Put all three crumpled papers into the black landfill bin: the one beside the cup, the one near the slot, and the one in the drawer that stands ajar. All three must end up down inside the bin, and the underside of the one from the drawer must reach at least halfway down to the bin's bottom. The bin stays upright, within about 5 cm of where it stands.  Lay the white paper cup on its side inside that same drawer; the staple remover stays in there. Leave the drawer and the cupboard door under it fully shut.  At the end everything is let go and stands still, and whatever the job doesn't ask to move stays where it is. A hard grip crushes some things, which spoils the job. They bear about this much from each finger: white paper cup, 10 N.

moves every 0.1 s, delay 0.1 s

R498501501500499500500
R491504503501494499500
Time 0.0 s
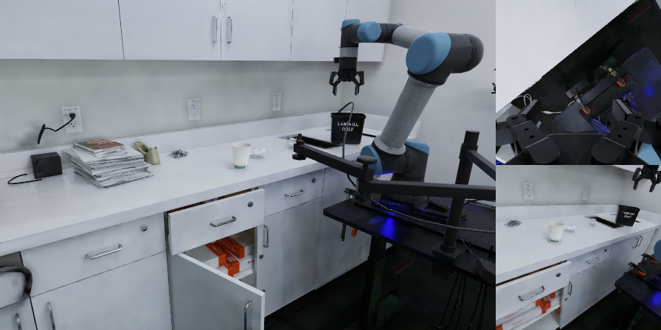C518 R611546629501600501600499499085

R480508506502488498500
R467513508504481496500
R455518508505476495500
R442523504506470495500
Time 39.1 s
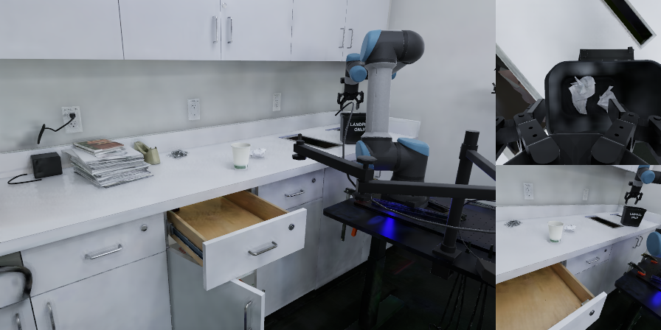C518 R647576730509595529600492495074

R485507498500500500483
R485508498
R485509498
R485509498
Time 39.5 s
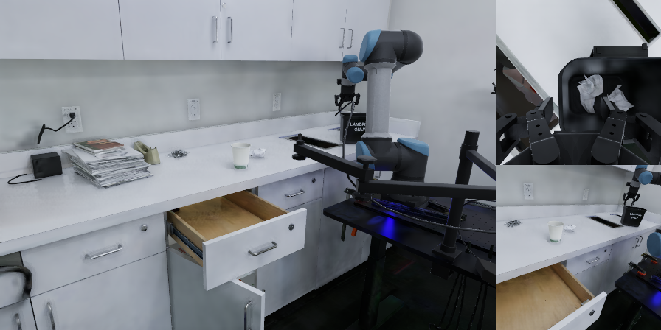C518 R642577729509595530600492495057

R487508498
R492512500499500500483
R497516503499500500483
R500519504499500500484
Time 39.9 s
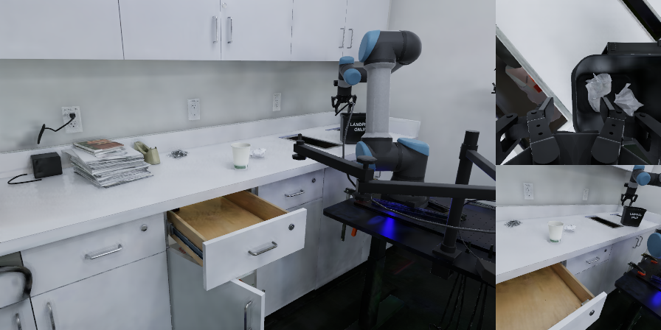C518 R638580729509595529600492495049

R500519505
R500519504
R500515504
R500510502500500500460
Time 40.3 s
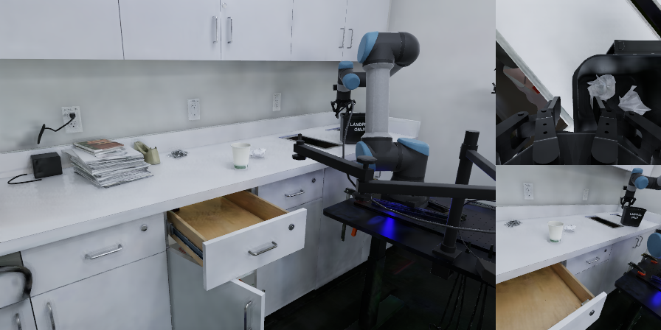C518 R638586731509595529600492495040

R500506501500500500460
R500505500500500500461
R500504500500500500477
R500504500499500500492
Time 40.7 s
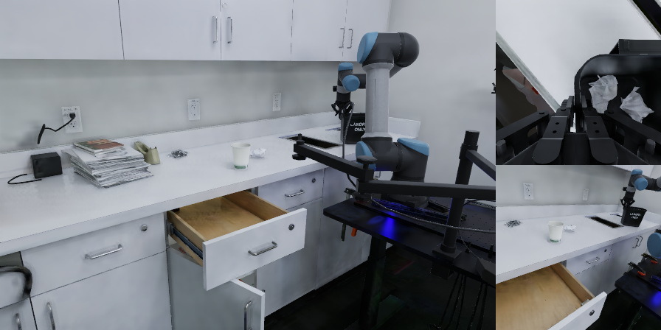C518 R638587731509595529600492495007

R500503500499500500493
R494503502499502500493
R489504504500503500493
R490503503500503500493
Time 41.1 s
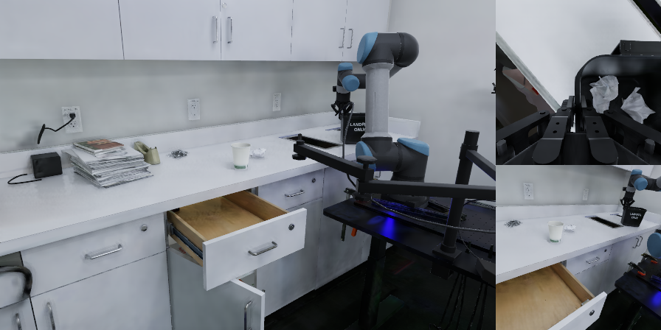C518 R637587732510595529599492493007

R490503503499503500493
R487503503499504500493
R488503503499503500493
R488503502499503500493
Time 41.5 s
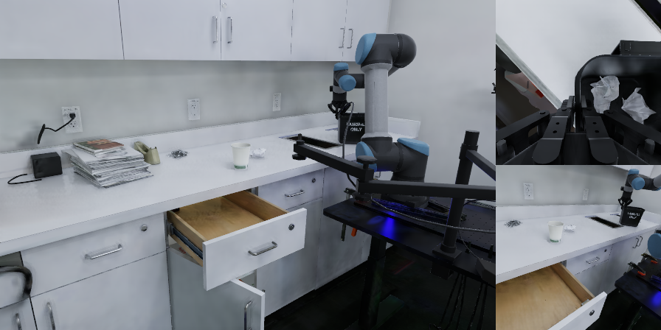C518 R633587733511595529599492488007

R488503503499503500493
R489503503499503500493
R489503503499503500493
R487503503499504500493
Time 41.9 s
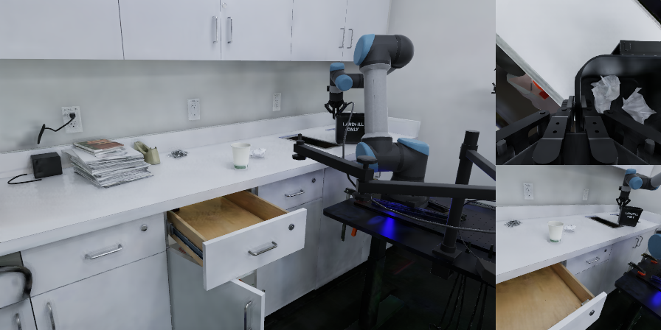C518 R630587734512595529599492485007

R488503503499503500493
R494503501
R498503500
R499503500500500500540
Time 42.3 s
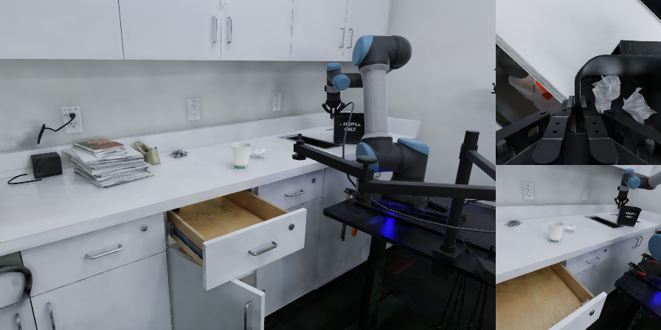C518 R627587735513595528598492482007

R499503500500500500540
R499503500499500500540
R499500500499500500540
R499494498500500500540
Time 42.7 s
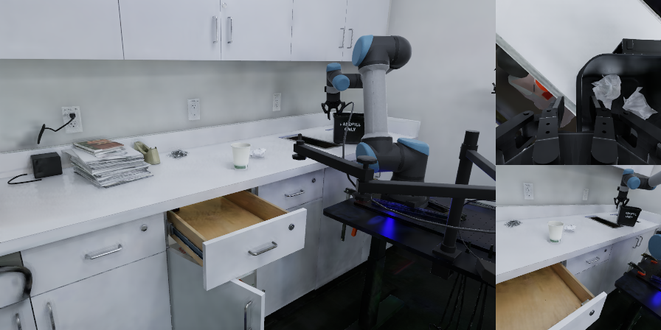C518 R627588735513595527598492482039

R499487497501500500540
R498483496501500500527
R498481496500500500515
R499486497
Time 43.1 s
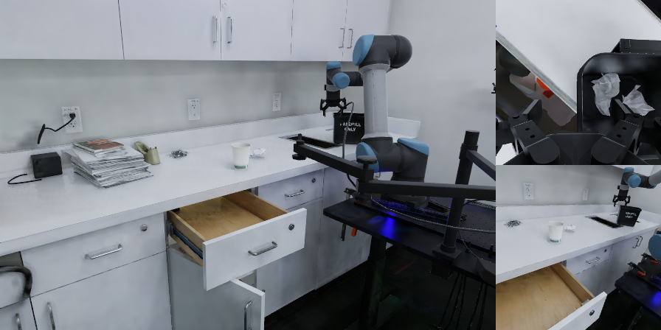C518 R626584734513595527598492482085

R499485497
R499484497
R498479496
R499479496
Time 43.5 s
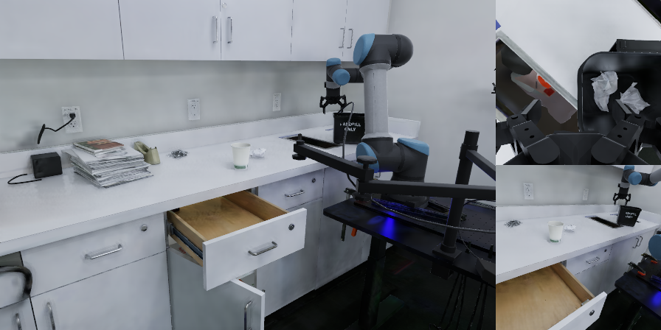C518 R625580732513596526598492482085

R498479495
R499485497
R500490499
R501494501
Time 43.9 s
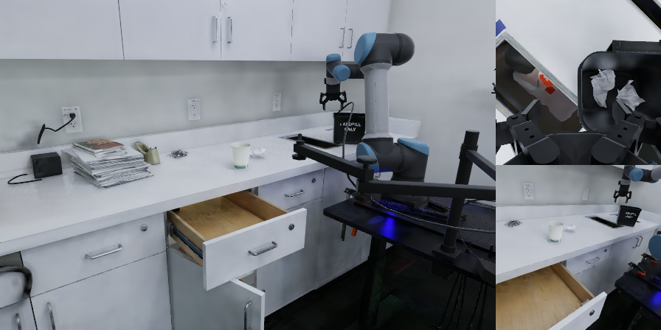C518 R625576731513596527598492482085

R501494501
R501496500
R501498500
hold
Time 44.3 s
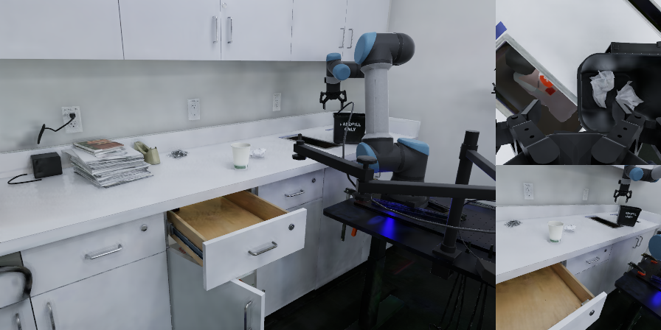C518 R625575731513595527598492482085

hold
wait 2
R489503497500498501500
R459509487499493502500
R416518471497486503500
